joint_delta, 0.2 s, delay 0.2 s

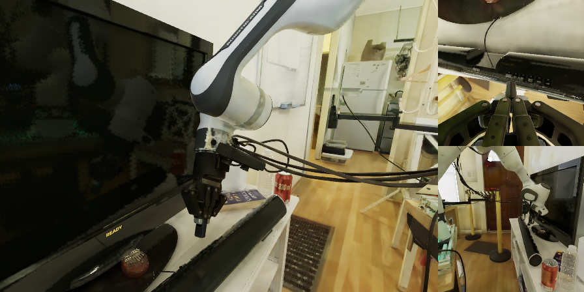R joints -4 43 0 -101 41 136 -7, 635 51 124, 0 48 -88, -45 -78 -43, 0. Camera 507 443 414, 22 -94 -24, -97 -24 3

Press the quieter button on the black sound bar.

R490525511521514509484500
